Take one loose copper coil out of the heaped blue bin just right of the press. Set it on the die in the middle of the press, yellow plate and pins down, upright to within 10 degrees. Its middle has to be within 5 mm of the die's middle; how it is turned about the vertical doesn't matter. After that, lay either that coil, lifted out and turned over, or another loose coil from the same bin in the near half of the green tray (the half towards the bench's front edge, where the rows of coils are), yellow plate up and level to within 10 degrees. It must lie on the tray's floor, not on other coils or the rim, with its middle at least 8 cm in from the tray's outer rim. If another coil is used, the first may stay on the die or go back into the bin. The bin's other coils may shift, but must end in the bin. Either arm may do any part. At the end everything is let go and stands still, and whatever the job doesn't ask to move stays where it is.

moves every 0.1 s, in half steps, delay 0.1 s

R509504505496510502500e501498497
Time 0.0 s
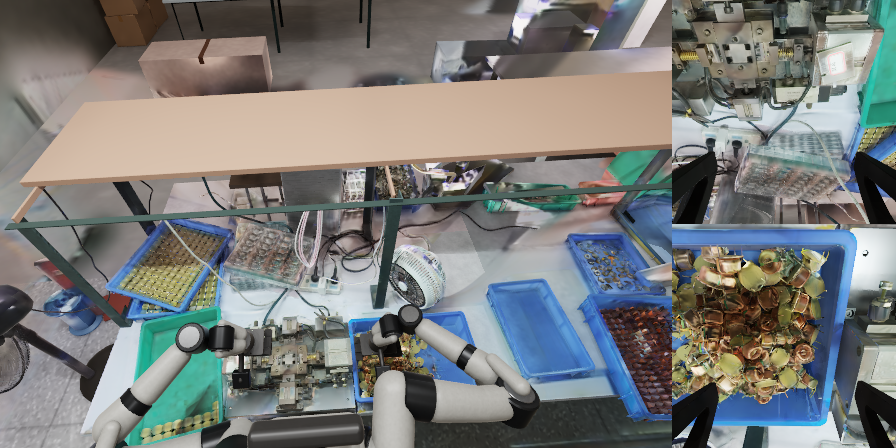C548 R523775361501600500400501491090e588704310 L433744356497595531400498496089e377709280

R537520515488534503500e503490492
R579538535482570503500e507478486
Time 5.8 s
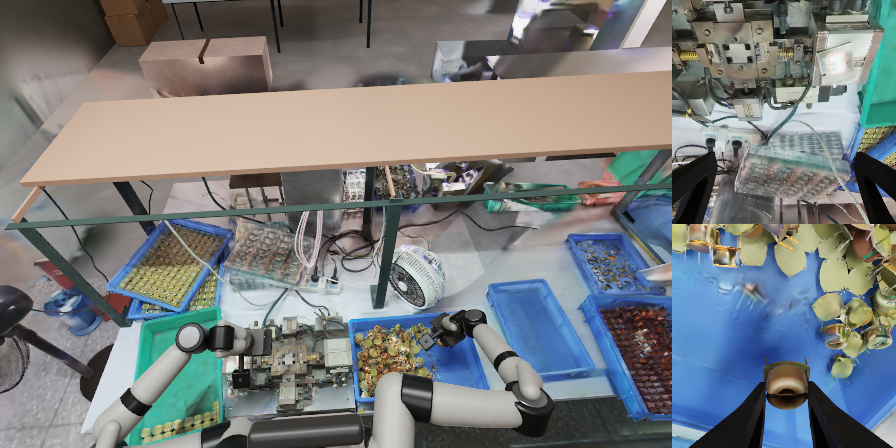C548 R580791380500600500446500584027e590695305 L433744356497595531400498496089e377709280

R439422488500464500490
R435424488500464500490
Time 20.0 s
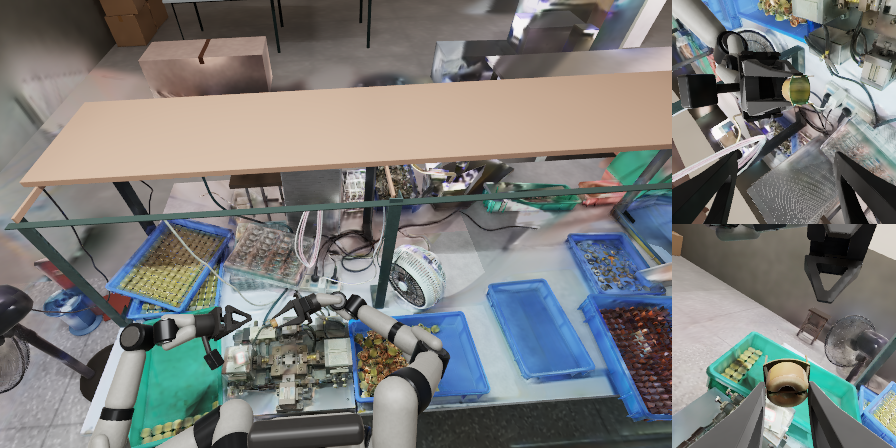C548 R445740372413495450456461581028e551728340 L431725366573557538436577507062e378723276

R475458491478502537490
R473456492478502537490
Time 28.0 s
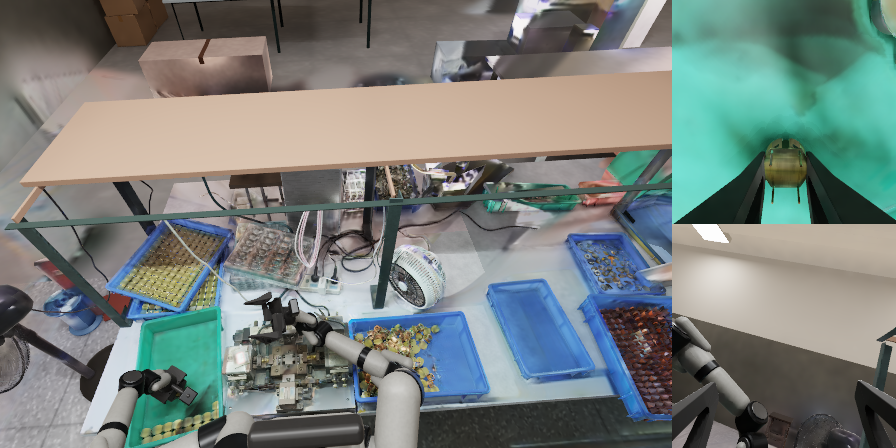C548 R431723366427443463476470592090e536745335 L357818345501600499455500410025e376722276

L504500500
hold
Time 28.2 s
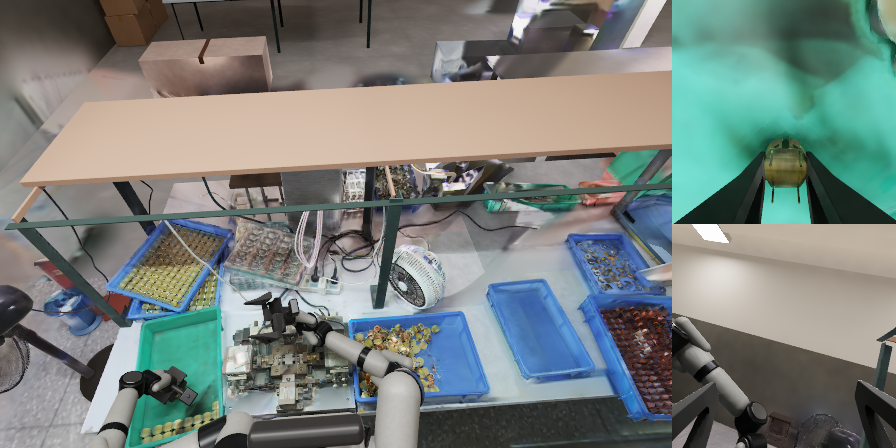C548 R431723366427443463476470592090e536745335 L357818346502600499456500410025e376722276

hold
hold
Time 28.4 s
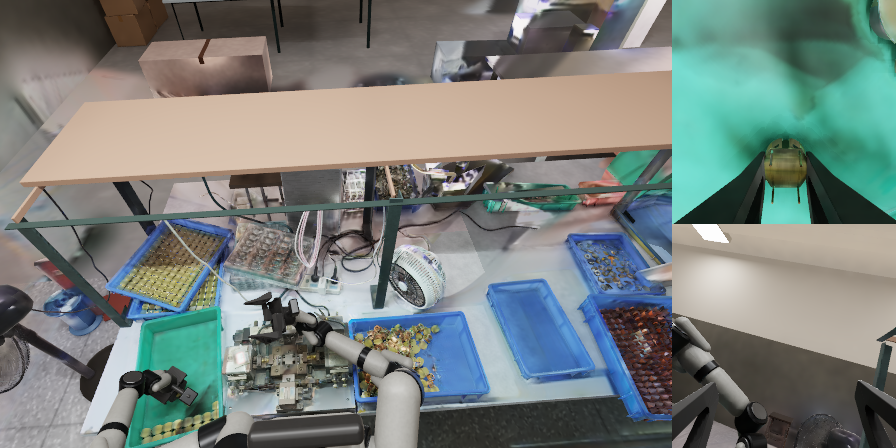C548 R431723366427443463476470592090e536745335 L357818346502600499456500410025e376722276

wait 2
L500500500500500500526
L500500500500500500526
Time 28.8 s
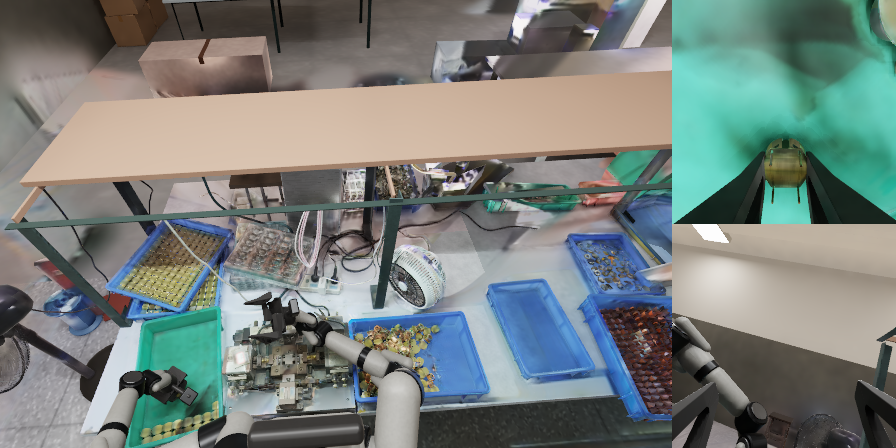C548 R431723366427443463476470592090e536745335 L357818346502600499456500410028e376722276

L500500500500500500519
hold
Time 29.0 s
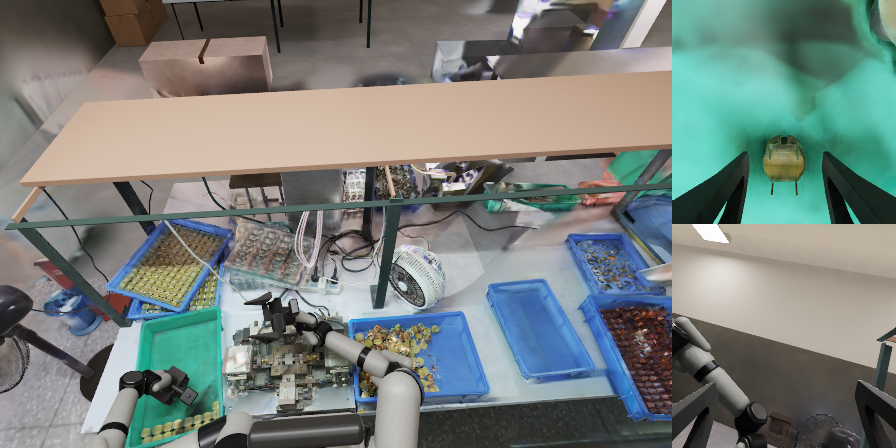C548 R431723366427443463476470592090e536745335 L357818346502600499456500410049e376722276

hold
hold
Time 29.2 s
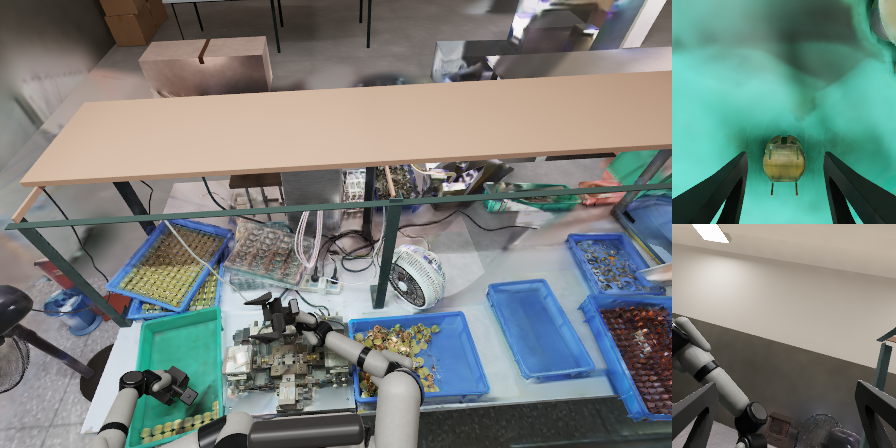C548 R431723366427443463476470592090e536745335 L357818346502600499456500410049e376722276

hold
L500478500500500500511
L500456500500500500511
L500424500502498499507
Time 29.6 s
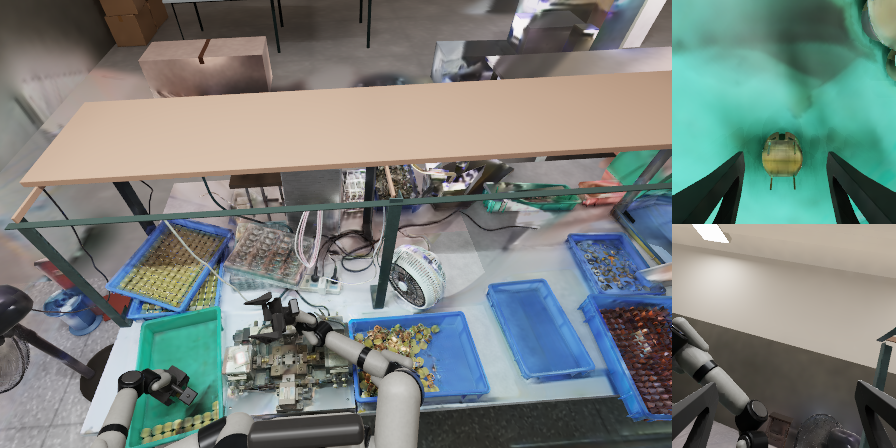C548 R431723366427443463476470592090e536745335 L357813347501600499455500411058e377725273

L503412492
L501446493e518532471
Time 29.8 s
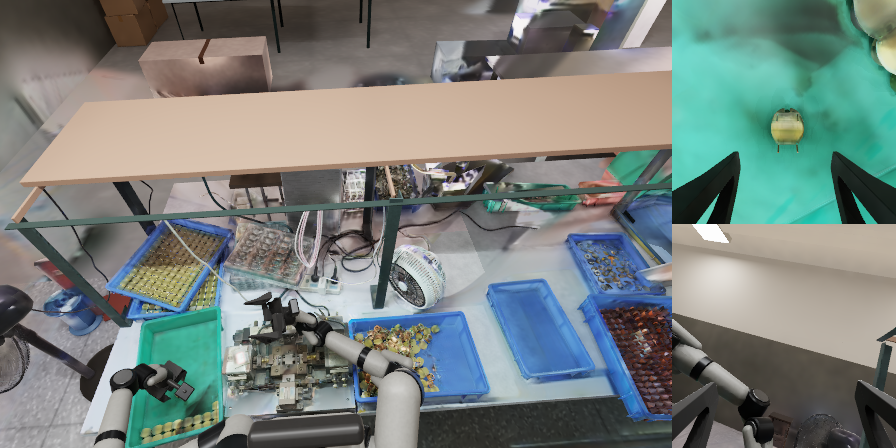C548 R431723366427443463476470592090e536745335 L357806346501600499455500411059e379727270

L501490493e511522489
L501510491
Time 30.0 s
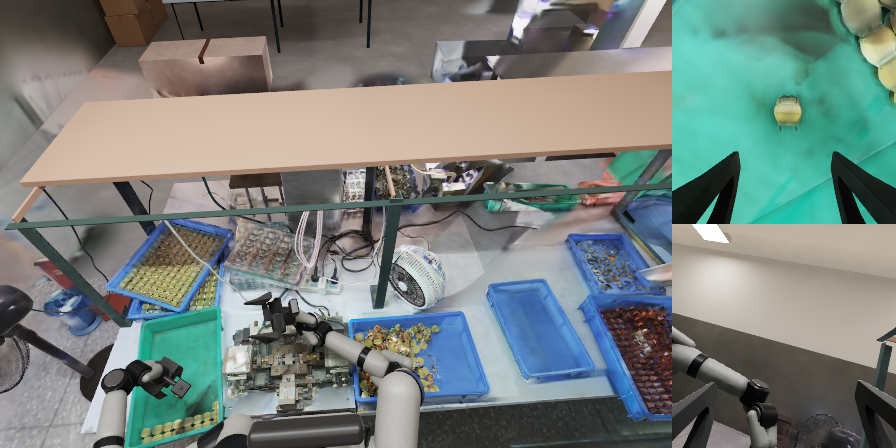C548 R431723366427443463476470592090e536745335 L358802346503600499456501410059e380729267

L497502497
L495502498
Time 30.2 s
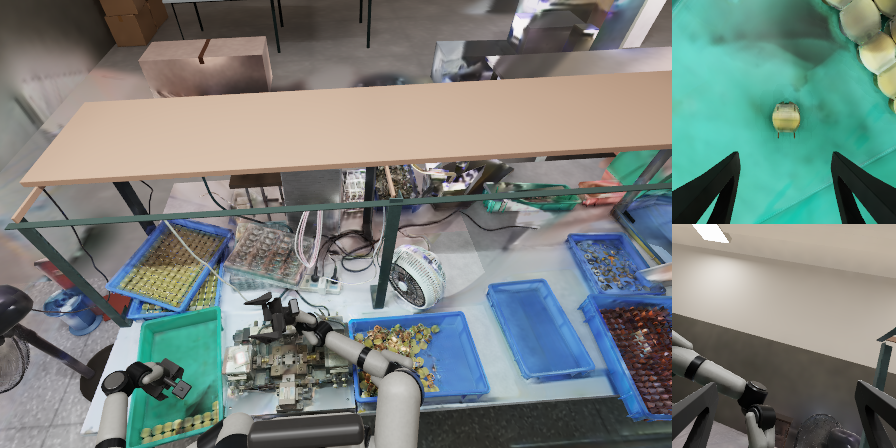C548 R431723366427443463476470592090e536745335 L358802346503600499456501410059e380730267

L496502500
hold
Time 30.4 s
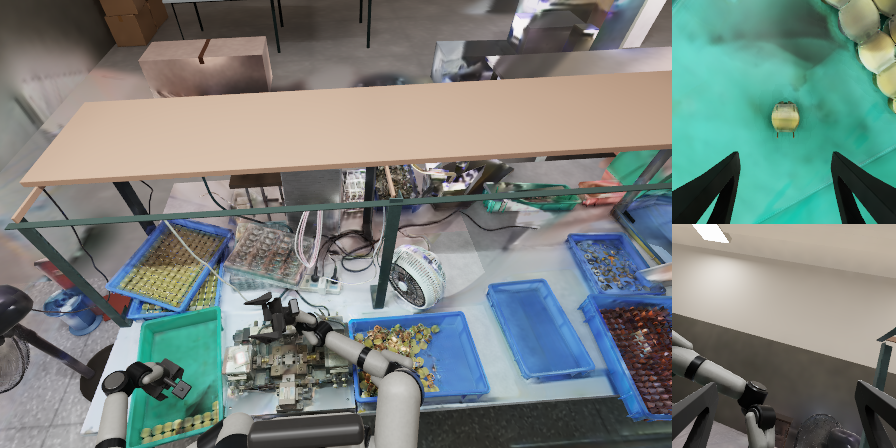C548 R431723366427443463476470592090e536745335 L357802346502600499456500410059e380730267

hold
hold
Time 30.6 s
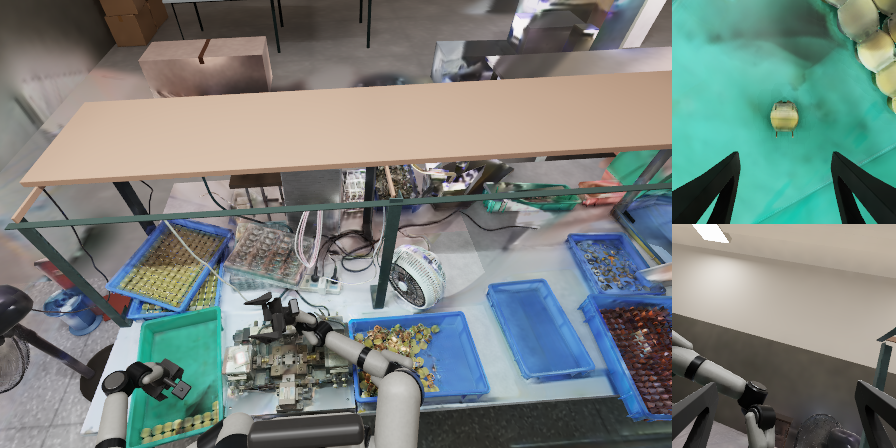C548 R431723366427443463476470592090e536745335 L357802345502600499456500410059e380730267

hold
hold
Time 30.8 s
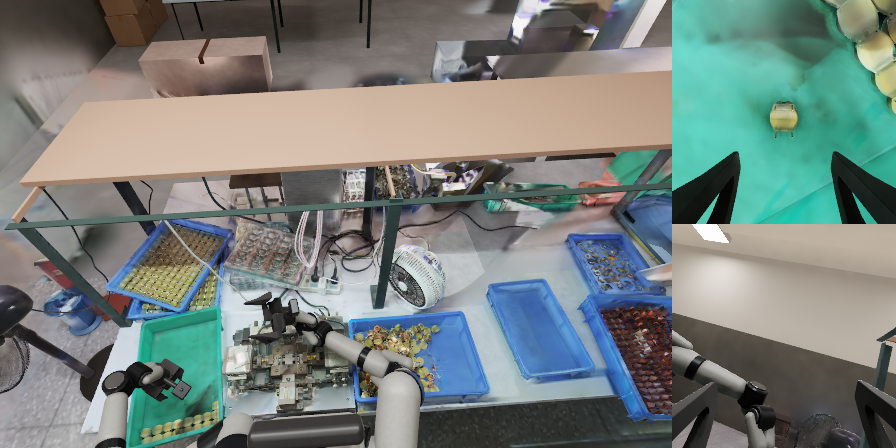C548 R431723366427443463476470592090e536745335 L357802345502600499456500410059e380730267

hold
hold
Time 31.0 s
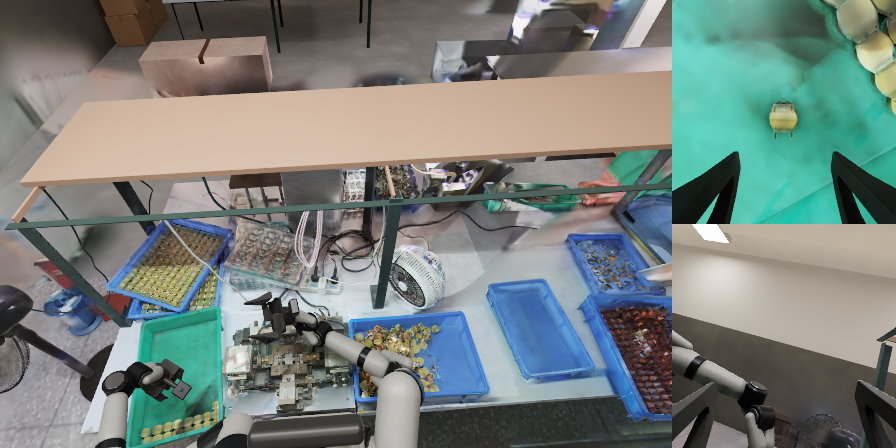C548 R431723366427443463476470592090e536745335 L357802345502600499456500410059e380730267

hold
hold
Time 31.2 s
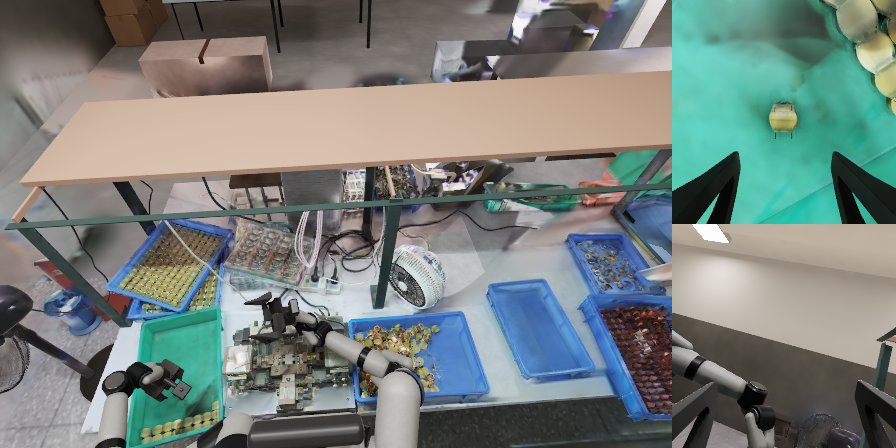C548 R431723366427443463476470592090e536745335 L357802345502600499456500410059e380730267

hold
hold
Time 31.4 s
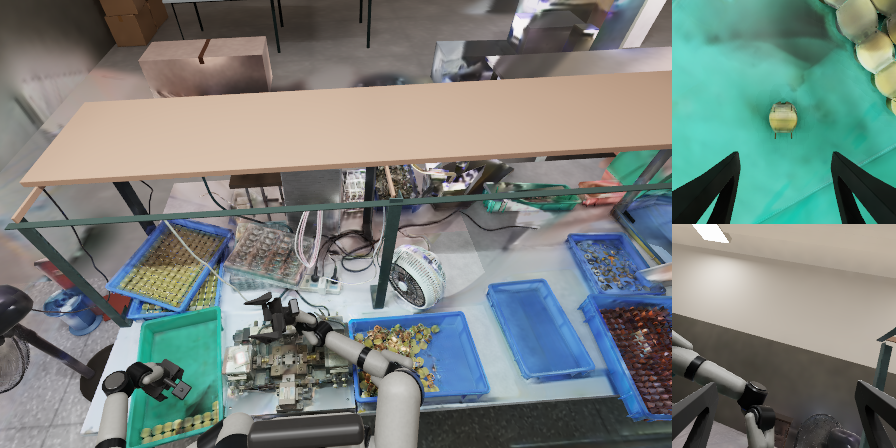C548 R431723366427443463476470592090e536745335 L357802345502600499456500410059e380730267

hold
hold
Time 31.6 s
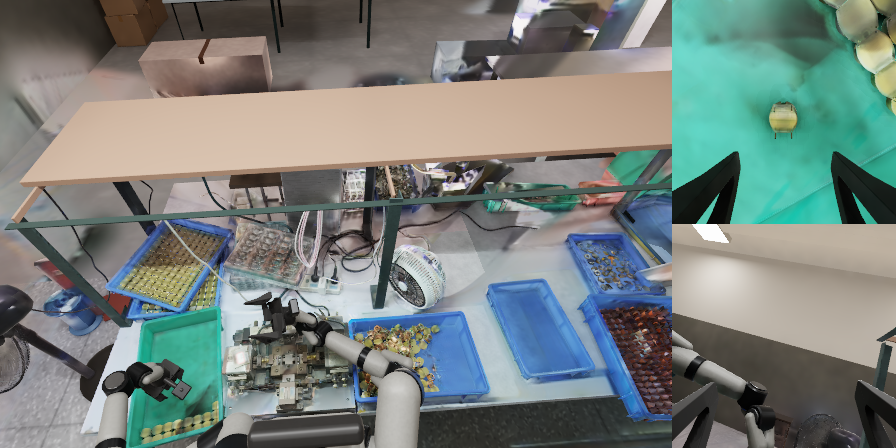C548 R431723366427443463476470592090e536745335 L357802345502600499456500410059e380730267

done
